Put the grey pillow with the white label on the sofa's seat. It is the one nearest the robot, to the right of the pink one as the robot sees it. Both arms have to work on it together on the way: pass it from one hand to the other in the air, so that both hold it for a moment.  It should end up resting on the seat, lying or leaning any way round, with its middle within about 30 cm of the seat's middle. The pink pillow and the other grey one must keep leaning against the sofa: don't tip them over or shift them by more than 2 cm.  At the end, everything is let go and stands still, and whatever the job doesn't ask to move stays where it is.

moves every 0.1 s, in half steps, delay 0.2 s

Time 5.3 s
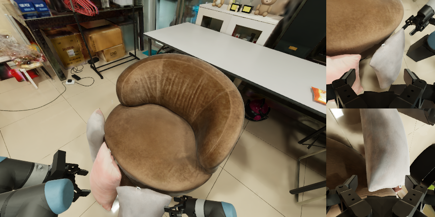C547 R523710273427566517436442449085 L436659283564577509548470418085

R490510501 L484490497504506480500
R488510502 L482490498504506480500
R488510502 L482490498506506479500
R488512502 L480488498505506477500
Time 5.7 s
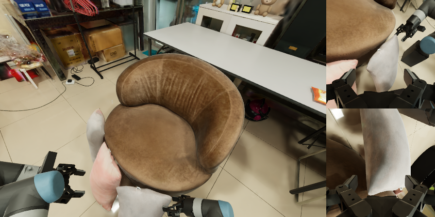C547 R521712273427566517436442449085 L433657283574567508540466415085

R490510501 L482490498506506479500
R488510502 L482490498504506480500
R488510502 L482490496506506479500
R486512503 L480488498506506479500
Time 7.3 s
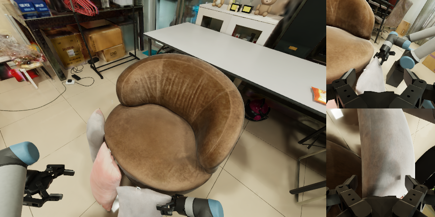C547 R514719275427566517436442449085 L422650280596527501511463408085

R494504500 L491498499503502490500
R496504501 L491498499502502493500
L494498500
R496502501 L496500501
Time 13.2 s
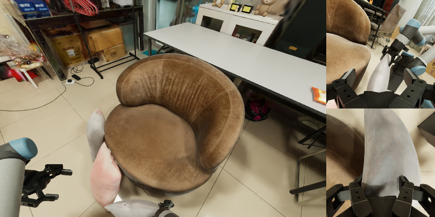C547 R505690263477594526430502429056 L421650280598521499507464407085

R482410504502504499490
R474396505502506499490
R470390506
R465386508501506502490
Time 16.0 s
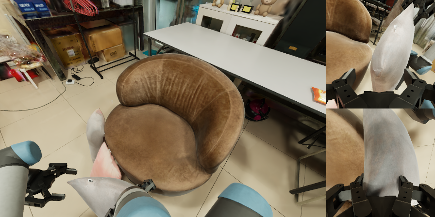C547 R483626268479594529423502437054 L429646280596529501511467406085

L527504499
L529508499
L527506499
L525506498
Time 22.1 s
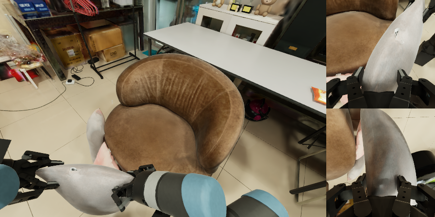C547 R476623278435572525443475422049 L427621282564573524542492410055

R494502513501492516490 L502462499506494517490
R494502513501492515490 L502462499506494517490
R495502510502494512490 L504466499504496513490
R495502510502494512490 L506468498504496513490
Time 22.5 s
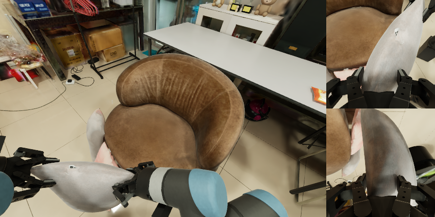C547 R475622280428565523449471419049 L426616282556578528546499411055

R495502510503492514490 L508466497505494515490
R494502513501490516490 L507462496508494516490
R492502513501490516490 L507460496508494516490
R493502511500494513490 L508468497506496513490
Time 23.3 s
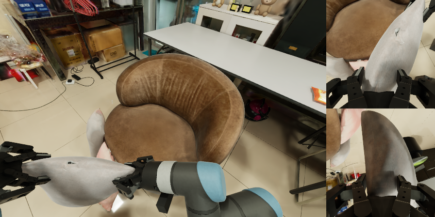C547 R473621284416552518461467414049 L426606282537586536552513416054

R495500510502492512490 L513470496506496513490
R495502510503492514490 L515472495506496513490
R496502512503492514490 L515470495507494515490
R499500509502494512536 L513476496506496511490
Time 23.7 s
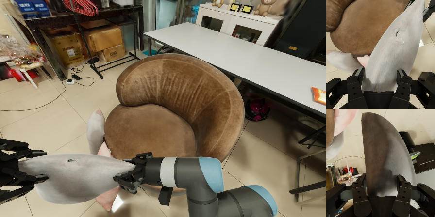C547 R472621286412545515468466412049 L427601281527588540554520418054

R503500503500496506536 L509486497
R512498498498498501536 L508496497
R520496497500500500528 L506496498
R525488498499502498515 L504498499
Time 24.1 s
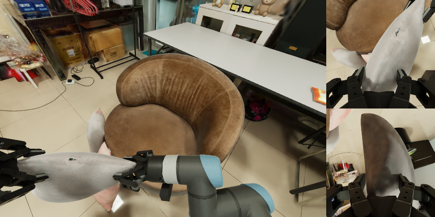C547 R472620287409540513472466410064 L428598281522588542555525420053

R525482498 L504498499
R525478498499502496500
R525478500
R525478500499502496500
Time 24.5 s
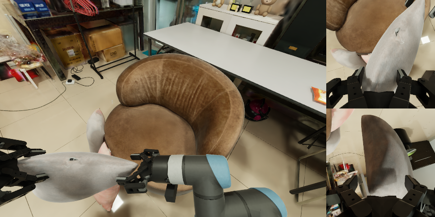C547 R477617286410541513471466411085 L429598281522588542554525420053

R520486502
R519484500498504494500
R522484501499504492500
R525478500499506492500
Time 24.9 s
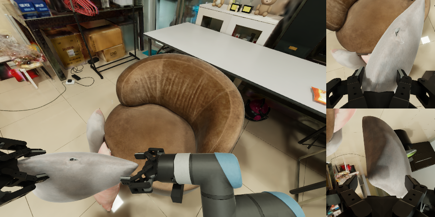C547 R480614286411543514470466411085 L429598281522588542554525420053

R527478499499504492500
R525478500499506492500
R522482501499504492500
R522484501499506492500
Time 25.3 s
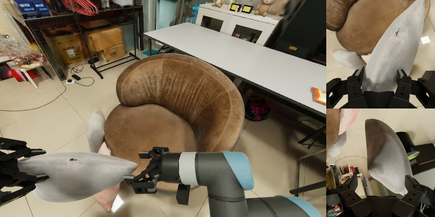C547 R484609285414548516465467412085 L429598281522588542554525420053

R523482501497506491500
R528480501498506488500
R526482502498506488500
R520488502499504492500
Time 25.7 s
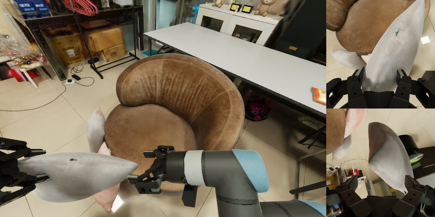C547 R488606284417553518461468414085 L429598281522588542554525420053

R517488501498504494500
R517488501498504494500
R518486502497504492500
R516488503499504492500
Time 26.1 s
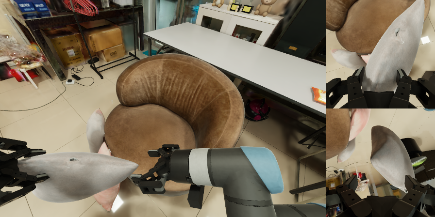C547 R491603284420557519457470415085 L429598281522588542554525420053

R516490503498504494500
R515492501499504496500
R513494502499504496500
R510496503
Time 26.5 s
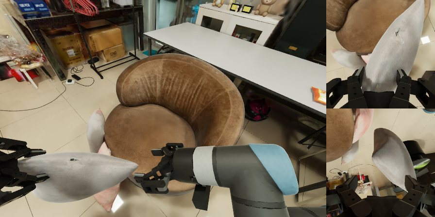C547 R493600284423560521454471416085 L429598281522588542554525420053

R510496503
R509496501499502496500
R510494503
R510496503
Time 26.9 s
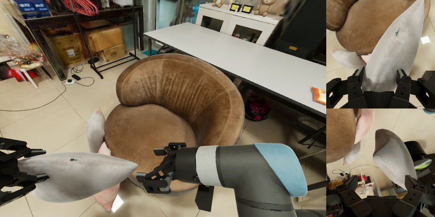C547 R495599284424562522453472416085 L429598281522588542554525420053

R507498502
R507498502499502498500
R505496503
R507496502
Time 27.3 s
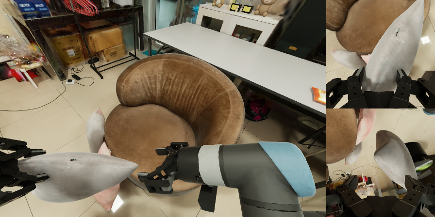C547 R496598283425563522452472417085 L429598281522588542554525420053

R505498503499500498500
R505500503
R506500504499502496500
R507500502
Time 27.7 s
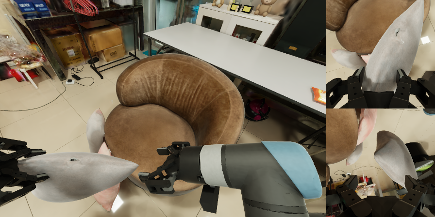C547 R497597283426564522451473417085 L429598281522588542554525420052

R507498502
R505498503
R505498503
R505498503497502499500
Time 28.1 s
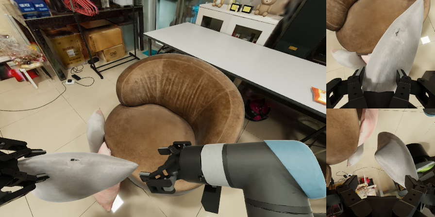C547 R497596283427565523450473417085 L429598281522588542554525420052

R505498503
R503500503
R503502503
R503504503
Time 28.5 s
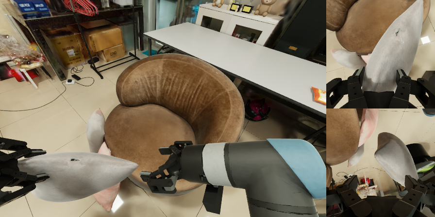C547 R498596283428565523450473418085 L429598281522588542554525420052

R503504503
hold
hold
hold
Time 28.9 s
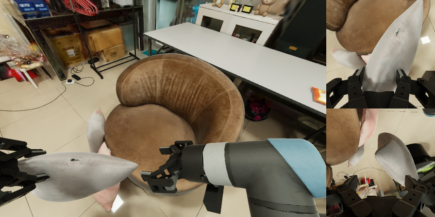C547 R498596283428565523450473418085 L429598281522588542554525420052

L506494523502506499490
L527484586509518501490
L563470673518536502490
L609468748526550502490
L658478793532562502490
L615492695522542501490
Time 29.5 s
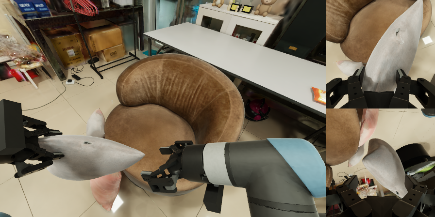C547 R498596284428565523450473418085 L439594306530584545538533414052

L639504692523544501490
L670518696525546500490
L653518672523540499460
L645528635519534500460
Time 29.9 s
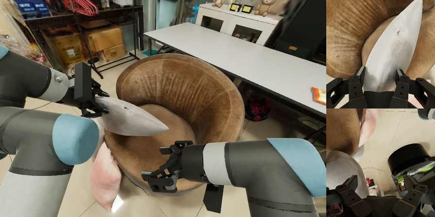C547 R498596284428565523450473418085 L466594347544576547511548413048

L633530611519530500460
L636534608517532501490
L562516546508514499490
L517504513
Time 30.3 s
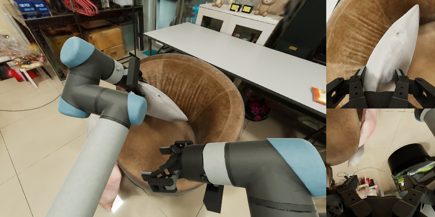C547 R498596284428565523450473418085 L492600369554571546493558419047

hold
hold
hold
hold
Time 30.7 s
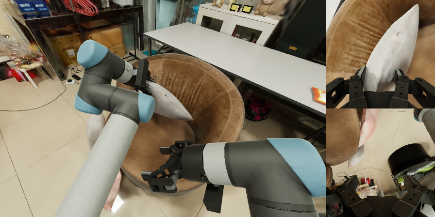C547 R498596284428565523450473418085 L494601371555570545492558419047

L497510497
L495520491504500499490
L493528485506500498490
L493526485508500497490
L492518488
L492518488
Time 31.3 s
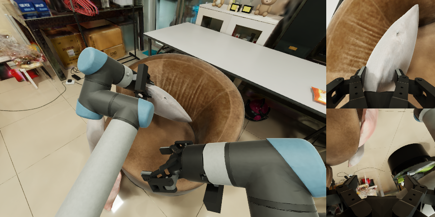C547 R498596284428565523450473418085 L494605369555569547493560421047

L491518486504500499490
L490524484506500498490
L488526483508500497490
L489518487
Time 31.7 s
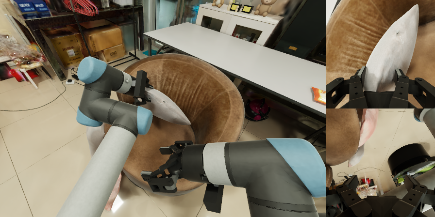C547 R498596284428565523450473418085 L493609367556567549493562422047

L488514483505500496490
L488508477507500496490
L484512472509500495490
L486512471509500497490
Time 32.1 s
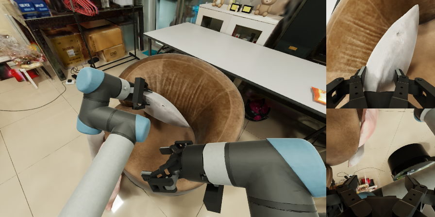C547 R498596284428565523450473418085 L492613365557565550494564424047

L484514472509500497490
L485514469509500497490
L484512472509498497490
L489508479508498497490
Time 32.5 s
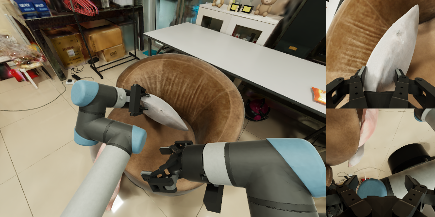C547 R498596284428565523450473418085 L490616360559560554495569428047

L487508481508498497490
L489512479507500496490
L487516473509500495490
L487516473509500495490
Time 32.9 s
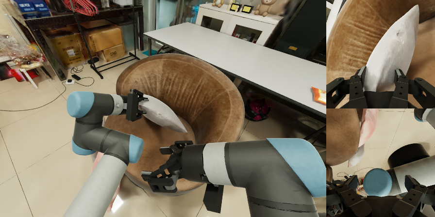C547 R498596284428565523450473418085 L488618356559557557497573431046

L485516474509500497490
L485516474509500497490
L485516474509500497490
L489510480508500497490
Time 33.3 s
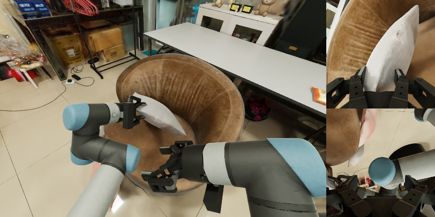C547 R498596284428565523450473418085 L486622352561552560498576436046

L490512482508500497490
L489514480507498496490
L487520475509498495490
L487520475509500495490
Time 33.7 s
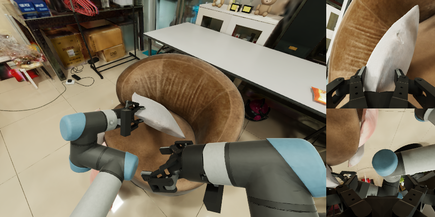C547 R498596284428565523450473418085 L485625348562548562500580439046

L487520475509500497490
L485520475509500497490
L485518475509498497490
L490514482508500497490
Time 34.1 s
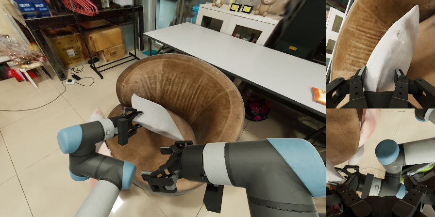C547 R498596284428565523450473418085 L483629344563543565502583444046

L492514484508500497490
L490518484508500497490
L489524479507498496490
L487524479509500495490
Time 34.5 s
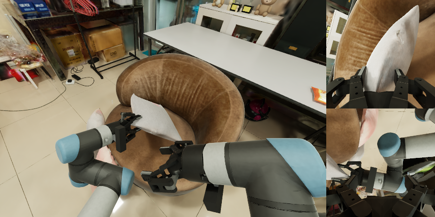C547 R498596284428565523450473418085 L482632341564538567503585448046

L489522479509500495490
L489524479509500497490
L489526479508498497490
L490518484506498498490
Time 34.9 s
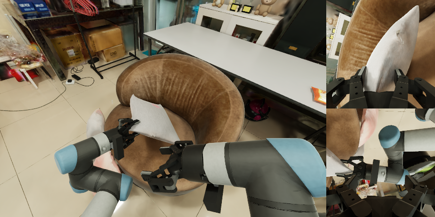C547 R498596284428565523450473418085 L481636338565533569506588453046

L491518486508500497490
L491522486508500497490
L490530482509500497490
L490528484507498496490
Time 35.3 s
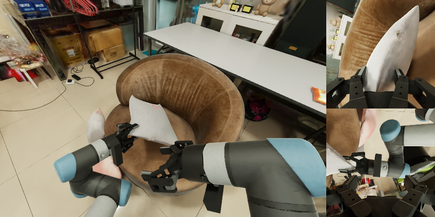C547 R498596284428565523450473418085 L479640335565528570507590457046

L490530484507500496490
L490530484507500496490
L490532482509500497490
L492522488506498498490
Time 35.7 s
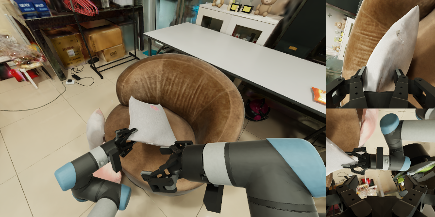C547 R498596284428565523450473418085 L478644332566523571510592462046

L492524490506498498490
L492524490506500498490
L491532486509500497490
L491532486507500496490
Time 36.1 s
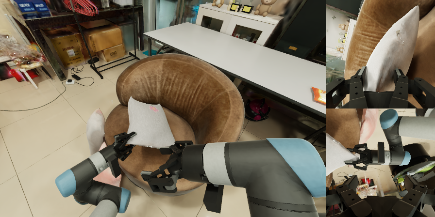C547 R498596284428565523450473418085 L477648330566518573511594467046

L491534486507498496490
L491532486507500496490
L491532486509500497490
L492524490506500498490
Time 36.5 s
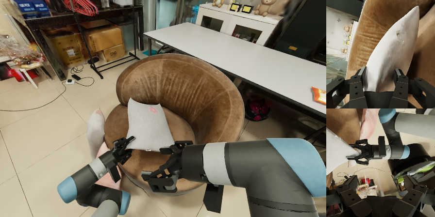C547 R498596284428565523450473418085 L476653327567512574514595472046

L492524490506498498490
L492526490506498498490
L492534490507498496490
L492534490507500496490
